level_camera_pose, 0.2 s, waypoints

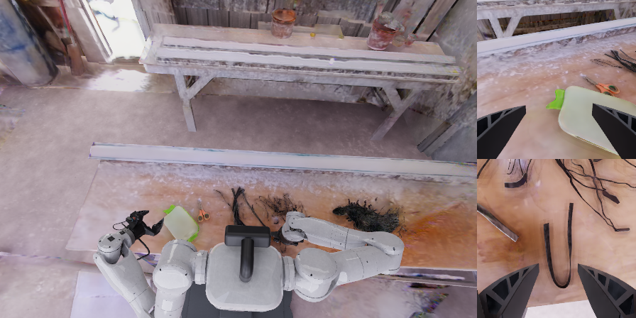R 247 1256 311, -1 100 0, 98 1 -20, 47. L -356 1141 401, 37 59 72, 90 -2 -44, 90. Camera 1290, 2 85 53, 100 -2 0
R562814328499600500598501480047 L411785350537559572590498456090

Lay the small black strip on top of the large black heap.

R562817328499600500598501480046
